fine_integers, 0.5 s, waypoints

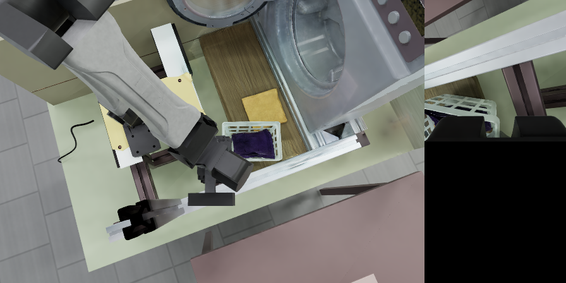R 176 -140 68, 25 -11 -96, -91 32 -27, 5. Camera 108 -246 718, 7 19 -98, 94 -34 0
17580,-13957,6820,-17231,24339,-3550,473

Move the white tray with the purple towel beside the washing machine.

18966,-14077,9155,-17163,24467,-3007,0
